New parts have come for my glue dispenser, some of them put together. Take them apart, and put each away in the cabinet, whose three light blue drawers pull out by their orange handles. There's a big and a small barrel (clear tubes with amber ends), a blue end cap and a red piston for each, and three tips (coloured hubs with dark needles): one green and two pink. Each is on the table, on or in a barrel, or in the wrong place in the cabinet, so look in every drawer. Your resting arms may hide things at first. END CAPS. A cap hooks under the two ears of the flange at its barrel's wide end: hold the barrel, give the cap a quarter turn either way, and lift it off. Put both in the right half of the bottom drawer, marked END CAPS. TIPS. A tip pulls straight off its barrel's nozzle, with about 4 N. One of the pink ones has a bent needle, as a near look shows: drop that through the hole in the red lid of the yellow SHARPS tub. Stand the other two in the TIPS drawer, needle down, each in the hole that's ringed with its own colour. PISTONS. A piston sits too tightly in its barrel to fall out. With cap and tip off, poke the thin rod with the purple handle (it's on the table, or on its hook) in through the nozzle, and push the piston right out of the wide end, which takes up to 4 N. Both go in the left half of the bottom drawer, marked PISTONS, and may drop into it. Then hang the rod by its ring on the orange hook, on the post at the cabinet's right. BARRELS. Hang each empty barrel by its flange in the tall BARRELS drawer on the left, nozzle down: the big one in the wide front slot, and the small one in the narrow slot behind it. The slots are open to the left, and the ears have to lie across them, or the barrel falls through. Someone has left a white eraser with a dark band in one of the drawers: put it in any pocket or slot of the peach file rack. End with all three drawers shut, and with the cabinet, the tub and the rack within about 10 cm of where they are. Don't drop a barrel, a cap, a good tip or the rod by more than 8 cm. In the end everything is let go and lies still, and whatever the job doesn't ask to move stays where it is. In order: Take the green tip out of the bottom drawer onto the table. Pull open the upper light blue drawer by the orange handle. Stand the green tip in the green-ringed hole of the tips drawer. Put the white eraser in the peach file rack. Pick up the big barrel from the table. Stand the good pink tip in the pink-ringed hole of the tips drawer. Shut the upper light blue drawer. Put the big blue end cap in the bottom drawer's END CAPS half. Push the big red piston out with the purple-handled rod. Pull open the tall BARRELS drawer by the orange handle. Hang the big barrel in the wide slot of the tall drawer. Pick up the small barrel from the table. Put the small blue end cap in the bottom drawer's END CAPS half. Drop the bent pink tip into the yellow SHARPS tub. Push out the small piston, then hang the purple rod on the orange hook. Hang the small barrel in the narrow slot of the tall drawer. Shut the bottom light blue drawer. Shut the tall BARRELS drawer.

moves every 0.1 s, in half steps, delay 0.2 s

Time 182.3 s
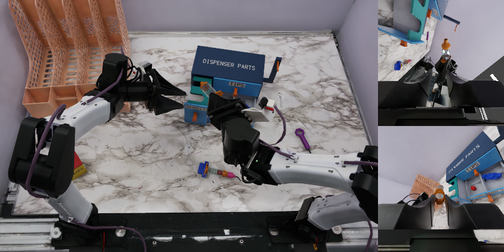C561 R520675374500506600560580495028 L494678376595526520518408534039

R477514519465490462490 L442488456507508497500
R472516522462490458490 L463490462505508497500
R475526520458490455490 L478492470505508497500
R479532517457490453490 L491492478505508497500
R486532514457490453490 L493490483505506497500
